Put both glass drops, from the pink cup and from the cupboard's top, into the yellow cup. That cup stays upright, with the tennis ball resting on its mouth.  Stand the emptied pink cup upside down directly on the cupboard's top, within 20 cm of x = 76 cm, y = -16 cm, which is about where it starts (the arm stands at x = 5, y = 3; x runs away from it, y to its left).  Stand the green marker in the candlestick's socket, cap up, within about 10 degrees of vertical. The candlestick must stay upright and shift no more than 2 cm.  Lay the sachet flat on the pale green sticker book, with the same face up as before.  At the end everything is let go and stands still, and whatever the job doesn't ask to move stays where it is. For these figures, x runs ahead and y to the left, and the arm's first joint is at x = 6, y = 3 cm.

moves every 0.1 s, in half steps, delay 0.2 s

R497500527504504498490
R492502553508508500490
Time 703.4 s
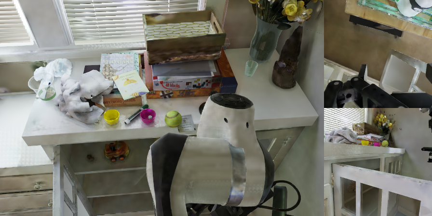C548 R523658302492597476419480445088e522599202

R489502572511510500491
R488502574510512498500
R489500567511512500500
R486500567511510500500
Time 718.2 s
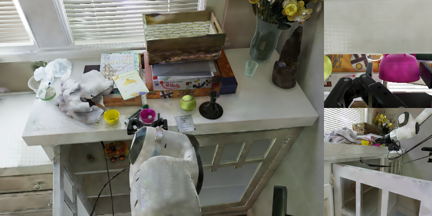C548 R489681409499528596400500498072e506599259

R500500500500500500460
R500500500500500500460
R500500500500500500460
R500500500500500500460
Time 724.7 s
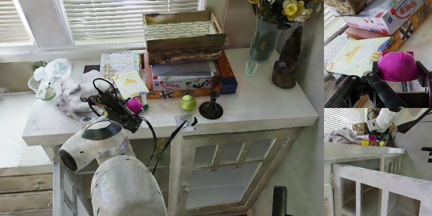C548 R478671411539533586573545449057e499600260

R547510506501492479490
R545514507499492480490
R544508511501490473490
R547514509501492479490
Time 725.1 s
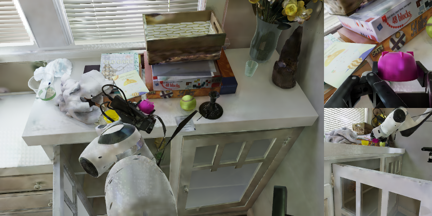C548 R488673412538527588583532454057e501600261

R537516507500492483490
R524510506499490480490
R531514505499492480490
R528514505500494486490
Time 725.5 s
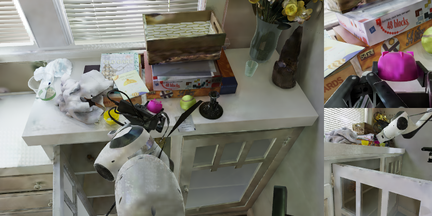C548 R496676414537522590590517459057e503601262

R510510504501496490490
R501514501501496490490
R500518500501496490490
R501516501500496492490
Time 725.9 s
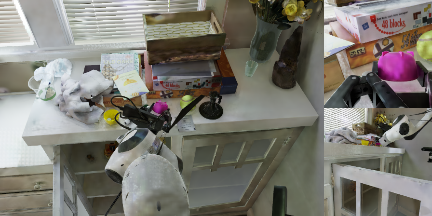C548 R501678415536519592592508463057e504601264

R503512500501496493490
R503512500501498493490
R500512500501498493490
R497506500
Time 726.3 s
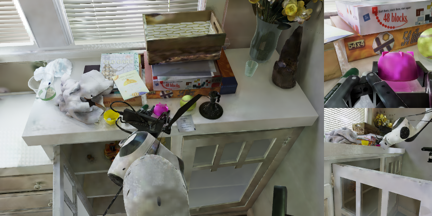C548 R501681415534517592594502465057e504602265

R499506499
R499506499
R499506499
R499506499
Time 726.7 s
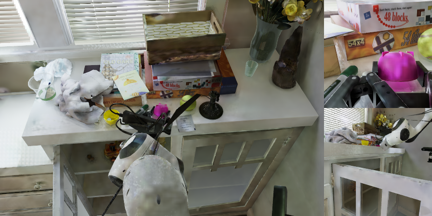C548 R501682415534515593594500465057e504602266

R499506499
R499506499
R499504499
R500502500500500500515
R500500500500500500515
R500500500500500500515
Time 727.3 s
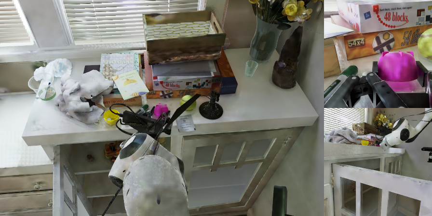C548 R501682415534515593594500465057e504602266

R499496501500500500509
R499484499493502504500
R497476494485502508500
R495464487473502511500
